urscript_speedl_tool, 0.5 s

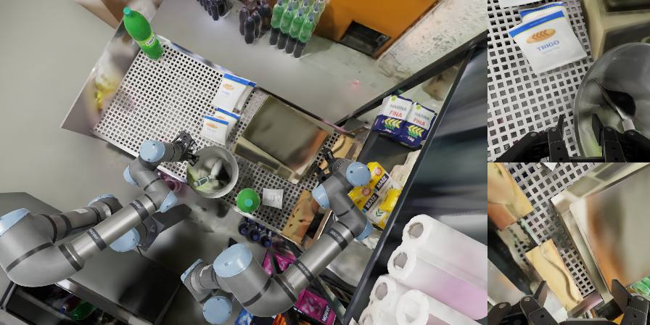R 365 1121 91, 0 98 20, -50 -18 85, 87. L -237 1170 135, 30 95 7, 69 -17 -70, 42. Camera 1333, -1 100 8, 100 1 0

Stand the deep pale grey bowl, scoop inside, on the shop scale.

speedl(in_tool([0.000, 0.000, 0.000, 0.00, 0.00, 0.00]), a=5) # right
rq_move(0) # right
speedl(in_tool([0.001, 0.000, 0.025, 0.01, 0.00, 0.01]), a=5) # left
rq_move(248) # left
